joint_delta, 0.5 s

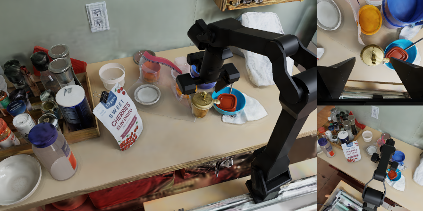R joints 12 96 73 -62 0 7, 308 63 100, 8 2 -100, 8 -100 -1, 86. Camera -194 347 712, 62 -16 -77, -25 -97 0

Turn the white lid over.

R615517675342554752500
